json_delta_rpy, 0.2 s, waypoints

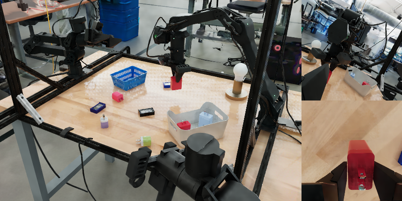R 64 -59 98, -1 -1 -100, 70 71 -1, 27. L 12 222 244, 3 -98 19, -89 6 45, 80. Camera -984 -504 647, 76 41 -50, 48 -88 0

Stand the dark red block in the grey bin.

{"right": {"position": {"x": -63.8, "y": -24.6, "z": 15.8}, "rotation": {"roll": 0.1, "pitch": 0.3, "yaw": 1.6}, "grip": 0.16}, "left": {"position": {"x": 0.0, "y": 0.0, "z": -0.2}}}
